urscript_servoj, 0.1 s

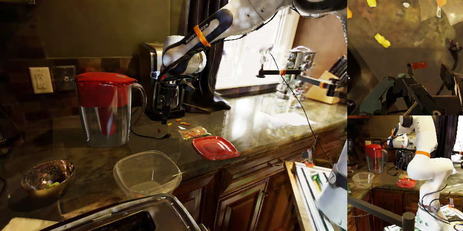R joints -13 24 -1 -107 7 135 -44, 641 -144 60, 9 6 -99, -41 91 2, 47. Camera 345 594 409, 30 -88 -38, -94 -34 4
servoj([-0.2248, 0.4142, -0.0219, -1.8604, 0.1300, 2.3627, -0.7635])
rq_move(121)

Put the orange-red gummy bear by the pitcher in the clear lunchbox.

servoj([-0.2567, 0.4548, 0.0166, -1.8200, 0.1391, 2.3783, -0.9324])
